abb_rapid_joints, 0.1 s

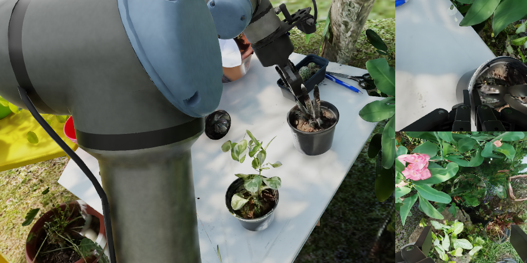R joints -73 -54 -112 -77 81 14, 374 -376 420, 46 -3 -89, -2 -100 3, 88. L joints -84 -121 -86 -76 65 68, 633 126 100, -17 -44 -88, -83 -42 37, 5. Camera 0 0 713, 59 39 -71, 32 -92 -24
T_ROB_R: MoveAbsJ [-73.3,-54.5,-112.0,-77.3,80.7,14.2], vmax, fine, tool0;
T_ROB_R: g_MoveTo 87.6;
T_ROB_L: MoveAbsJ [-84.0,-121.4,-85.5,-76.5,65.4,67.6], vmax, fine, tool0;
T_ROB_L: g_MoveTo 4.9;

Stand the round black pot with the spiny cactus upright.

T_ROB_L: MoveAbsJ [-84.0,-121.6,-85.8,-76.1,65.4,67.6], vmax, fine, tool0;
T_ROB_L: g_MoveTo 0.0;
